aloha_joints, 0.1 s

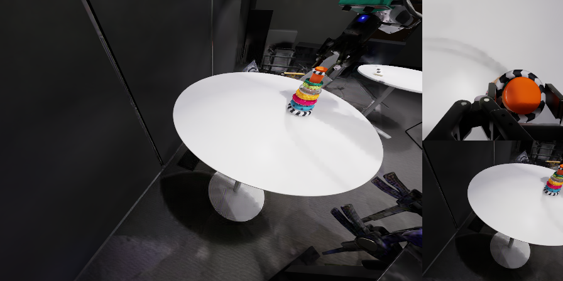R joints -9 34 -13 -92 41 113 60, 660 -112 188, 8 51 -86, 98 -18 -2, 60. Camera 348 501 364, 62 -30 -73, -43 -90 1
[-0.159, 0.602, -0.221, -1.608, 0.711, 1.976, 1.041, 0.68]

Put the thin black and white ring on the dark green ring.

[-0.157, 0.634, -0.218, -1.598, 0.722, 2.012, 1.030, 0.48]
